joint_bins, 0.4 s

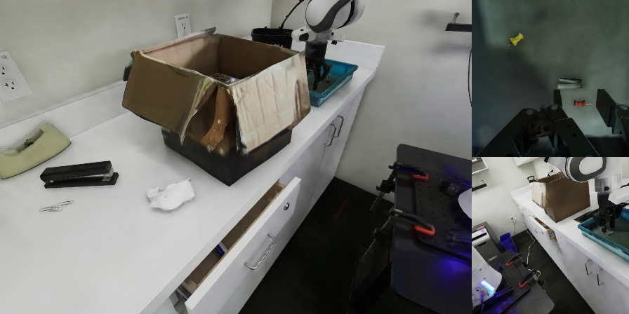R joints -18 28 -13 -105 6 131 -108, 553 -320 37, -4 -2 -100, -96 28 3, 42. Camera 398 623 439, 35 -68 -64, -89 -45 -1

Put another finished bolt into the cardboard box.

129 128 127 129 127 126 129 121
